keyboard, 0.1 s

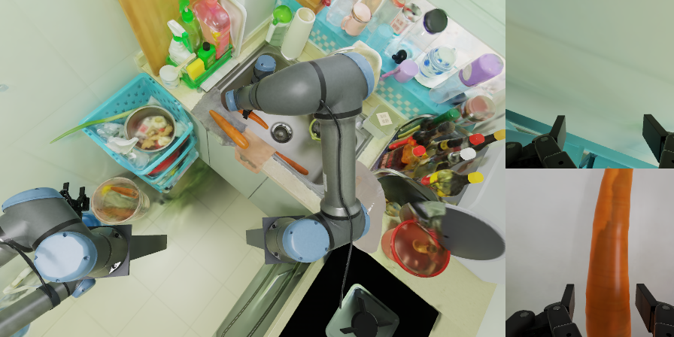R 133 1092 570, -10 98 -19, -45 -21 -87, 57. L -601 1124 194, -12 11 99, -36 -93 6, 71. Camera 1748, 14 96 25, 99 -14 0

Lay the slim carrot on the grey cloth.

R> x4 L> x1
